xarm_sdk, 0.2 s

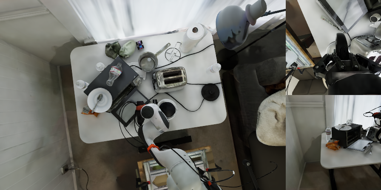R 469 78 208, -4 -22 -98, 98 -19 0, 39. Camera 502 172 1474, 7 -2 -100, -20 -98 0
arm.set_servo_cartesian([469.1, 78.1, 208.3, 179.9, 12.7, 79.1])
arm.set_gripper_position(391)

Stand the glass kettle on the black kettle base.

arm.set_servo_cartesian([468.7, 74.2, 208.9, 179.7, 12.8, 78.9])
arm.set_gripper_position(8)
